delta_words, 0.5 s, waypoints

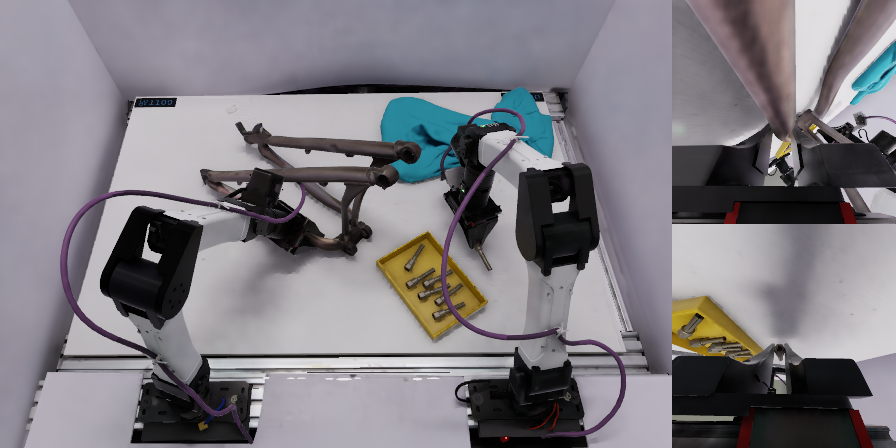R 279 918 501, 2 98 -17, 94 4 34, 17. L -67 924 511, 44 83 34, 51 -54 66, 28. Camera 953, -2 86 51, 100 2 0

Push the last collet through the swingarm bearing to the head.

R up 50 near 25 tipaway 5 ccw 26 tipleft 8 close 17 L left 3 up 1 away 5 tipaway 1 close 28
